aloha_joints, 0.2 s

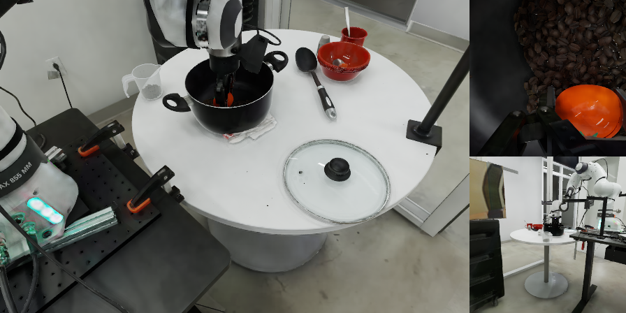R joints -26 40 22 -128 -43 160 -88, 502 23 52, -2 1 -100, -86 -51 1, 57. Camera 59 -467 582, 45 47 -76, 69 -72 -4
[-0.456, 0.695, 0.390, -2.232, -0.746, 2.789, -1.536, 0.65]

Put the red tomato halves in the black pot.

[-0.420, 0.729, 0.373, -2.181, -0.776, 2.797, -1.493, 0.19]
